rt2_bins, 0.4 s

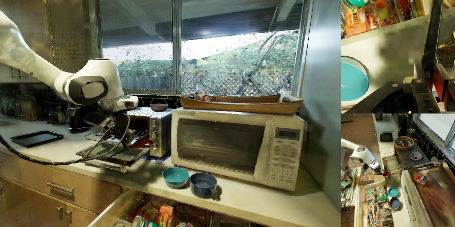R 511 -121 177, 27 -1 -96, 17 98 3, 16. Camera 37 -594 433, 86 48 -18, 49 -87 0

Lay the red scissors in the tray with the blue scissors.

0 114 96 112 126 124 140 255
